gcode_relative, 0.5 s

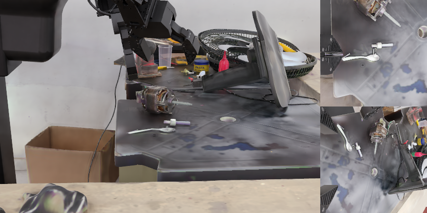R 327 -295 232, 30 64 -71, 91 -42 0, 96. L 243 -104 154, 17 -7 -98, -1 -100 7, 4. Camera 232 -1278 428, 7 95 -30, 100 -7 0

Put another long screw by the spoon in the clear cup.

T1 G91 G1 X0.0 Y0.0 Z0.0 A0.0 B0.0 C0.0 S96.4
T2 G91 G1 X201.4 Y151.2 Z-12.5 A0.6 B4.0 C43.4 S0.0
